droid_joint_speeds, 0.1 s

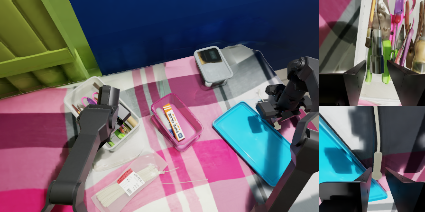R joints -38 136 111 -81 9 -30, 297 -492 27, -30 4 -95, -11 -99 -1, 25. L joints -20 117 89 -51 -14 -54, 416 123 60, 25 18 -95, 58 -81 0, 40. Camera 149 7 771, 40 -12 -91, -28 -96 0

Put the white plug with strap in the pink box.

[0.01, 0.05, 0.01, 0.03, 0.00, 0.00, 0.70, 0.01, 0.01, -0.04, 0.05, 0.00, 0.00, 0.54]
